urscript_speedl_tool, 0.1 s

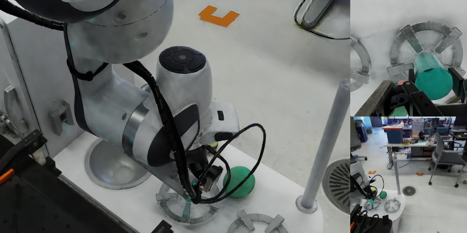R 31 804 540, 5 100 5, -76 0 65, 48. Camera 878, 0 75 66, 100 0 0

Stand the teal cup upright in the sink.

speedl(in_tool([0.006, 0.205, -0.024, 0.00, 0.00, 0.00]), a=5)
rq_move(229)
